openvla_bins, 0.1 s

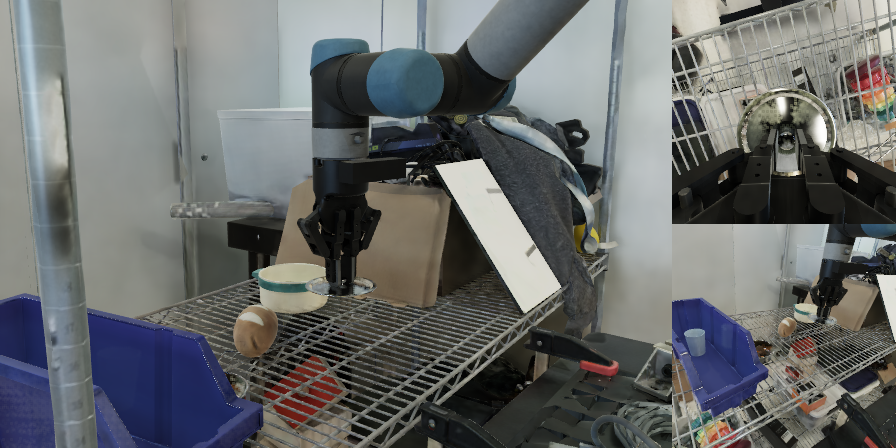R 7 63 850, 1 98 20, -78 13 -62, 16. Camera 368, 0 -98 -20

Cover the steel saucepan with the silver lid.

108 138 112 128 118 126 0
